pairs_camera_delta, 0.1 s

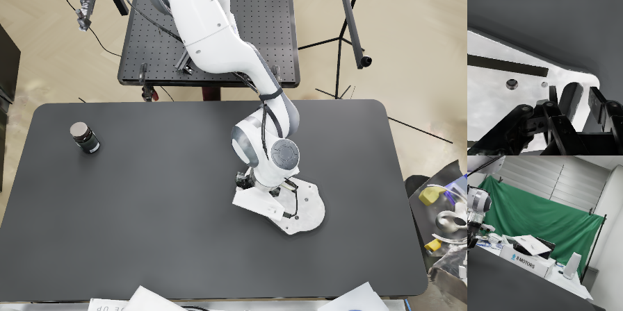R 56 111 1115, -17 34 93, -93 -35 -5, 38. Camera 1102, 0 -46 -89

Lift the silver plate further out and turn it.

position x=-4 y=+0 z=+2 rotation rx=-0.1 ry=-0.2 rz=+0.2 grip=-1
